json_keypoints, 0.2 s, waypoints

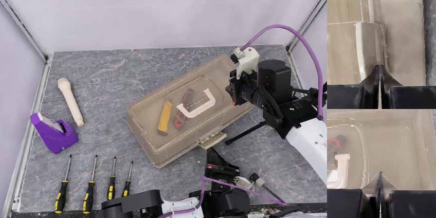R 404 -170 235, 77 35 -53, 42 -91 2, 0. L 242 -121 106, 96 -23 -17, -18 -2 -98, 0. Camera 28 37 842, 45 0 -89, -3 -100 -1
{"right": {"points": [311.1, -212.2, 298.3, 399.4, -160.9, 234.5, 407.9, -179.0, 234.9]}, "left": {"points": [127.4, -93.8, 126.8, 240.7, -121.4, 96.6, 244.3, -121.0, 116.3]}}

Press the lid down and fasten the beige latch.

{"right": {"points": [308.6, -213.9, 289.3, 391.8, -163.5, 218.3, 400.4, -181.6, 218.3]}, "left": {"points": [135.9, -83.5, 147.2, 249.3, -113.3, 119.6, 252.6, -112.2, 139.3]}}
